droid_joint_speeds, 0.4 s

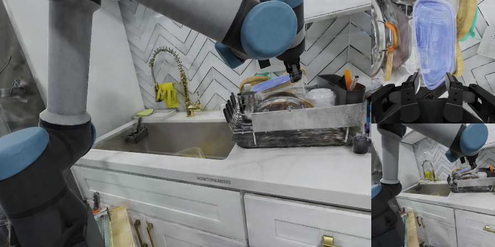R joints -206 -67 101 -154 -47 -157, 732 -19 226, 62 46 -64, 33 59 74, 44. Camera 190 -485 320, 32 90 -30, 90 -39 -18

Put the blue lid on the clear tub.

[-0.20, -0.31, 0.13, 0.36, 0.09, -0.25, 0.48]
